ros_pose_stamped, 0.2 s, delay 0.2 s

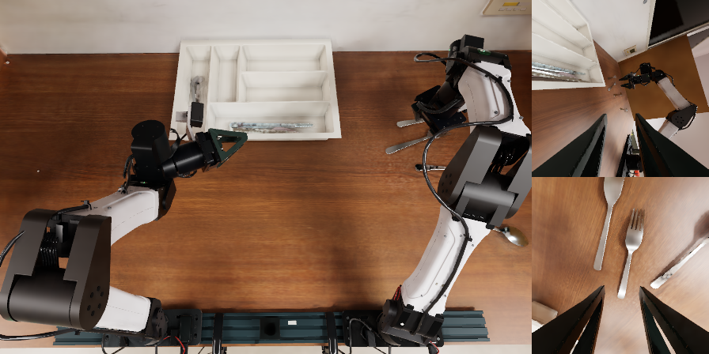R 455 -377 83, 12 -4 -99, -88 -47 -8, 45. L 357 67 181, 43 -89 -14, -25 -27 93, 39. Camera -5 10 813, 40 0 -91, 0 -100 0
right_pose: {position: {x: 0.4546, y: -0.3767, z: 0.0831}, orientation: {x: -0.854, y: 0.516, z: -0.061, w: 0.012}}
right_gripper: {position: 0.0452}
left_pose: {position: {x: 0.3571, y: 0.0666, z: 0.1812}, orientation: {x: 0.754, y: 0.038, z: 0.255, w: 0.604}}
left_gripper: {position: 0.0390}

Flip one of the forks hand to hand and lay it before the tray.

right_pose: {position: {x: 0.4470, y: -0.3946, z: 0.0866}, orientation: {x: -0.820, y: 0.569, z: -0.064, w: 0.023}}
right_gripper: {position: 0.0455}
left_pose: {position: {x: 0.2941, y: 0.0485, z: 0.1848}, orientation: {x: 0.697, y: -0.047, z: 0.124, w: 0.705}}
left_gripper: {position: 0.0398}
